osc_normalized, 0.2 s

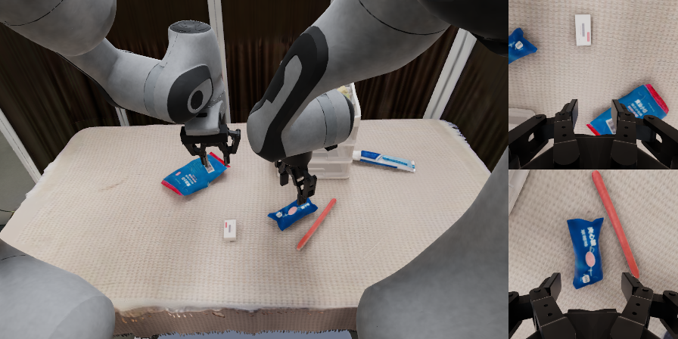R 408 -91 110, 0 0 -100, -86 -50 0, 68. L 452 96 173, 13 0 -99, -6 100 -1, 40. Camera -153 -36 675, 75 5 -66, 4 -100 -3

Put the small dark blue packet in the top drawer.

[0.002, 0.002, 0.001, 0.000, -0.004, 0.003, -0.60, 0.007, -0.009, -0.009, 0.004, -0.008, -0.023, 0.06]
